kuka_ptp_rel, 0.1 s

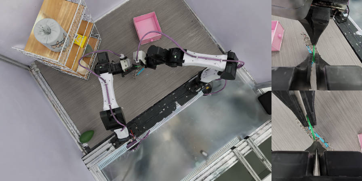R joints 41 84 70 -32 -9 -10, 278 -35 173, 40 57 -72, 81 -58 0, 3. L joints -22 111 94 -65 76 80, 296 15 201, -34 -91 -24, -94 34 3, 3. Camera 90 154 1181, 9 -6 -99, -58 -81 0

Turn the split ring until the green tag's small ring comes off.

R: PTP_REL {A1 -0.19, A2 0.07, A3 -0.18, A4 0.15, A5 -0.77, A6 -0.09}
R: GRIP(0.0)
L: PTP_REL {A1 -0.02, A2 -0.04, A3 -0.06, A4 0.04, A5 -0.01, A6 -0.02}
L: GRIP(0.0)
